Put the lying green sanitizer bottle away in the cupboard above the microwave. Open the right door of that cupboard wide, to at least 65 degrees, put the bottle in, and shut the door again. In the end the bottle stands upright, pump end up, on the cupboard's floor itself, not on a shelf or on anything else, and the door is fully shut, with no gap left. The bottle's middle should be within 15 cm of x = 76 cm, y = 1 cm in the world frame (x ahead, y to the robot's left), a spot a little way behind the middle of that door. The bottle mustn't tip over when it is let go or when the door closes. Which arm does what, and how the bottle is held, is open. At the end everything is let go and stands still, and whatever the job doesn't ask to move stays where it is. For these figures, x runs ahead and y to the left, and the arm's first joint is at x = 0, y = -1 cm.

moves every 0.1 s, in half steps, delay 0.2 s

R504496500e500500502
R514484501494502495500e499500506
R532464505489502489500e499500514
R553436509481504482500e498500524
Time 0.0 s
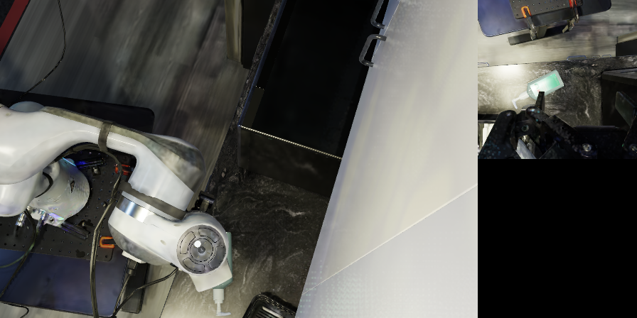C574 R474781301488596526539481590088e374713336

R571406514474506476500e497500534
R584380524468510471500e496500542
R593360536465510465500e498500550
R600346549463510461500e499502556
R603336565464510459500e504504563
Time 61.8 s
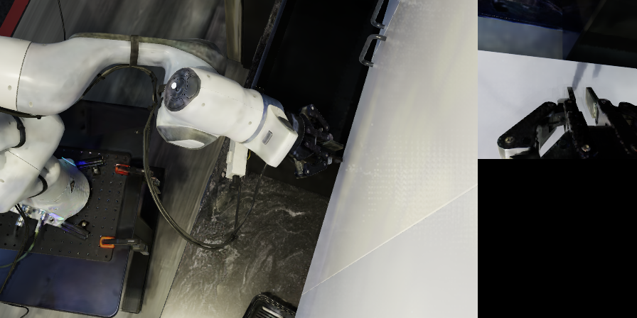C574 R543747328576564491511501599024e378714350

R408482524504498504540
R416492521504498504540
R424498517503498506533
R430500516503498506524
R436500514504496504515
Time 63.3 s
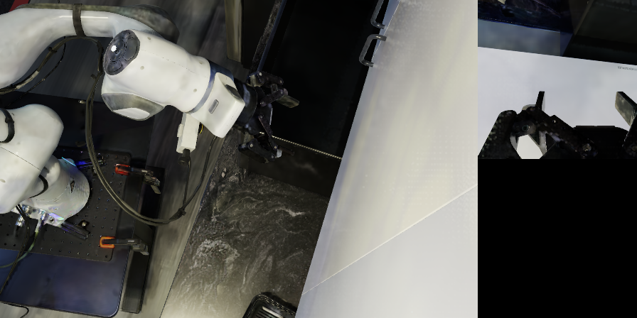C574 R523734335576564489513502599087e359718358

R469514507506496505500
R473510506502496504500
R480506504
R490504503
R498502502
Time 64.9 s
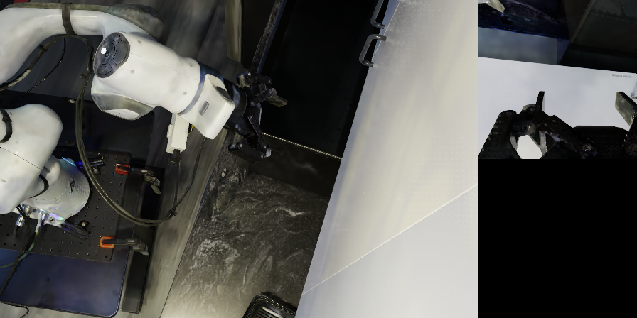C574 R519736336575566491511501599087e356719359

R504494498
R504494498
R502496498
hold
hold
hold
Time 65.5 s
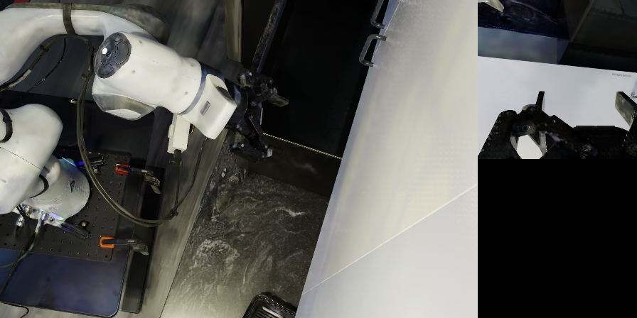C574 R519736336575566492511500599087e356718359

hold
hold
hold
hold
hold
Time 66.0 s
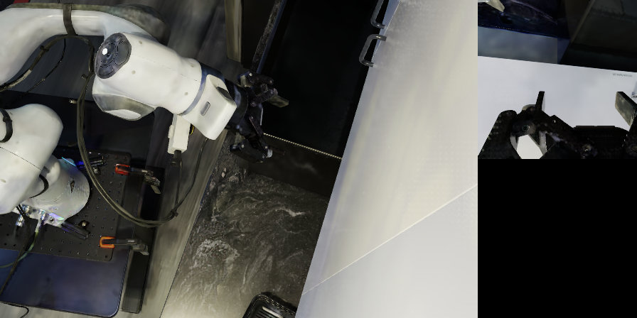C574 R519736335575566491511500599087e356718359

hold
hold
hold
hold
hold
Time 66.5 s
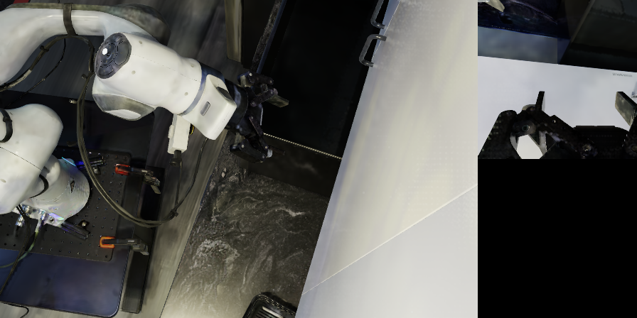C574 R519736335575566491511500599087e356718359

hold
hold
hold
hold
hold
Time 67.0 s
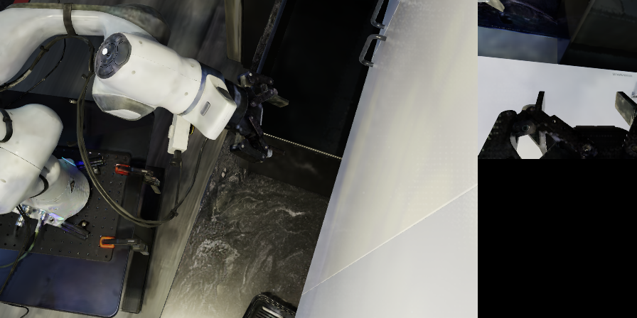C574 R519736335575566491511500599087e356718359

done
